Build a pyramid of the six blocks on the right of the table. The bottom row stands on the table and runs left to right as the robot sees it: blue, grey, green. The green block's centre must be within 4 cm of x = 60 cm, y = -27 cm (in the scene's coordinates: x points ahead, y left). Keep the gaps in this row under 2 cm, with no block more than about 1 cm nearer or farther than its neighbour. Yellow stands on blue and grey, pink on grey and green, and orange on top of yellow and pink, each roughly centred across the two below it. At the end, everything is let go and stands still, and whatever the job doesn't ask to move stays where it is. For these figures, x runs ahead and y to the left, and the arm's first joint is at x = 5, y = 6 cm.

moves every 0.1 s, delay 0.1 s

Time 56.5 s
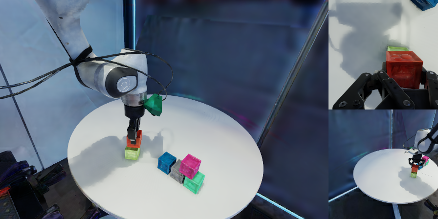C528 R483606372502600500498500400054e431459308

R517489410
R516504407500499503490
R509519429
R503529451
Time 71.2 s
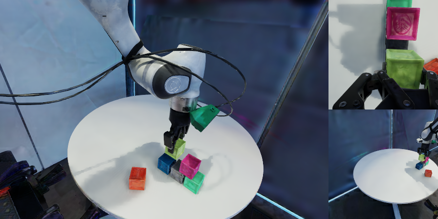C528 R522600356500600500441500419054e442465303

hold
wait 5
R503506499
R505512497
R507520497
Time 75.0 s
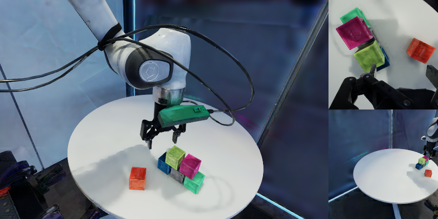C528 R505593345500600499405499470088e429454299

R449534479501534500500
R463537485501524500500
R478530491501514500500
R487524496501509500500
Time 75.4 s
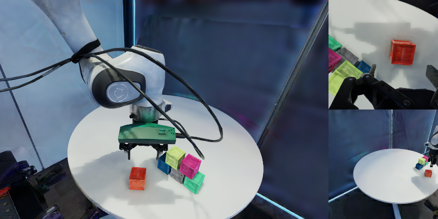C528 R494604340500600499400500496088e427454299

R493514498501506500500
R494506500501505500500
R495501500501504500500
R495498500501504500500
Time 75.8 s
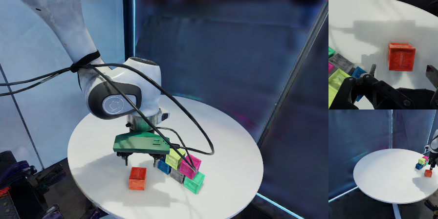C528 R493608339500600499400500498088e429455301

R495498500501504500500
R495498500501504500500
R495498500501503500500
R495498500
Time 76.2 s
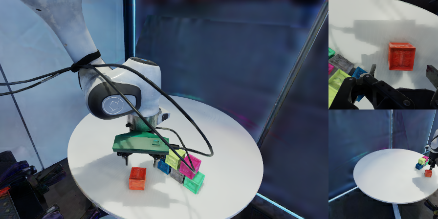C528 R493608340500600500400500500088e429455301

R495498499
R497497499
R498496499
R499496499
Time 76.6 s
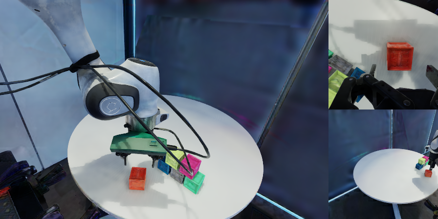C528 R492609340499600500400499501088e429455301

R499497499
hold
hold
hold
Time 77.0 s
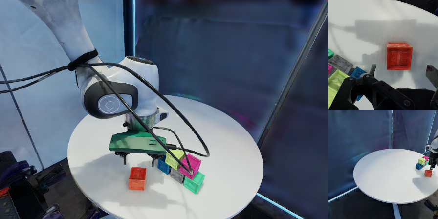C528 R492608339500600500400500501088e428455300

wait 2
R499509500
R498518499500499500500
R498530499
R499540499
R500544501500498500500
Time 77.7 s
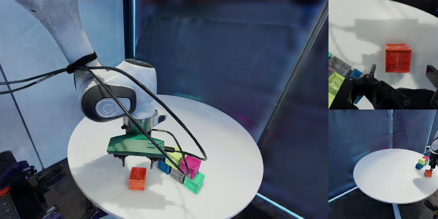C528 R491610338500600500400500501088e429456301

R501545502
R503537504
R505530506
R507520507
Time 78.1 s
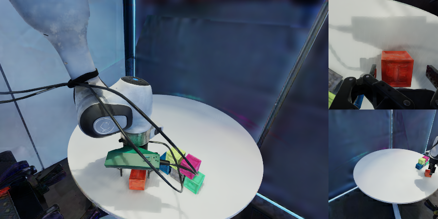C528 R489621337500600499400500501088e435461305

R507513507
R507509506
R506507506
R506508505501498500460
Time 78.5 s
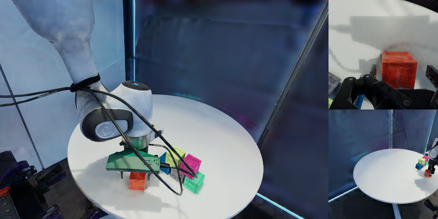C528 R489623337500600499400500501088e437463307

R505508505501498501460
R504508504501499501460
R504507503500499501460
R503504501500499500460
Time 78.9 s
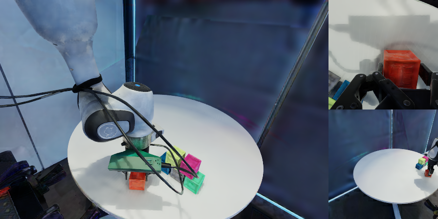C528 R490624339500600500400500500057e438464307

R502502500500500500460
R499493499500500500460
R499486499500500500460
R499463499500500500460
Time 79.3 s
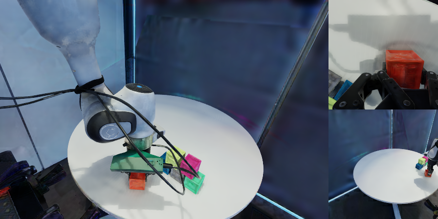C528 R491624339500600500400500500054e438464307

R499441499
R503416499499495501490
R506399498499491501490
R521402499499479501490
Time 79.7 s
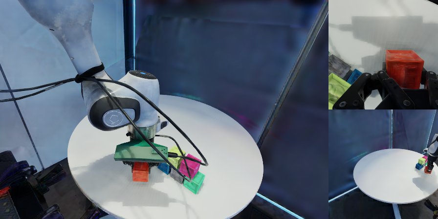C528 R494613341500600501400500497054e433459303

R535413500498470500490
R548438503498461500490
R557461507497456501490
R559482509496456501490
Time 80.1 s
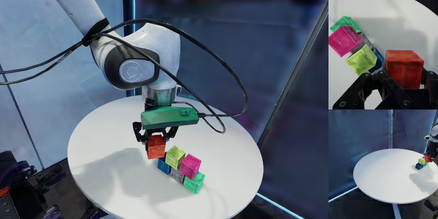C528 R508586344502600503407503462054e426452296

R561496512496457501490
R554505512496462502490
R547508511496467502490
R534506507496476502490
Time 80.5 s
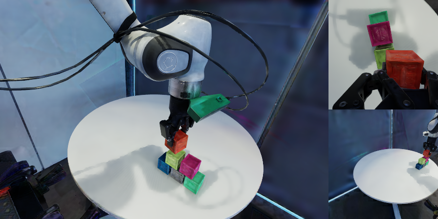C528 R524586348501600503430503429054e434457297

R524503505497483501490
R513499502497490501490
R505496499497495501490
R500495498496497501490
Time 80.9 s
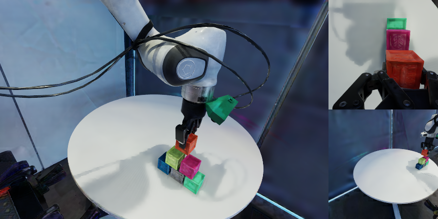C528 R531588350501600503440503420054e440462299

R498494497496499501490
R497494496496499501490
R497495496497499501490
R498495497
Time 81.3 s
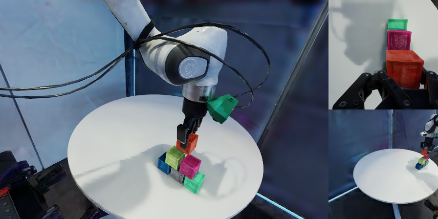C528 R531587350500600501441501419054e441462299

R498496498
R498497498
R498498499
R498498499
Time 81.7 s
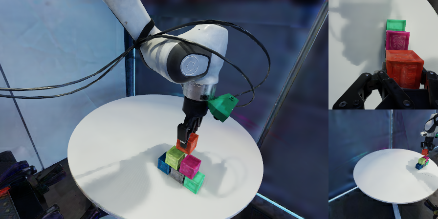C528 R531587349500600500442500419054e440462299

R498498499
R498498500
R498498500
R498499499
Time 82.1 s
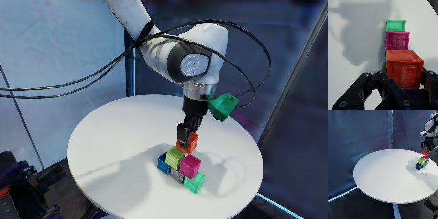C528 R531587349500600500441500419054e440462299

R498499499
R498500499
R498501499
R498501499
hold
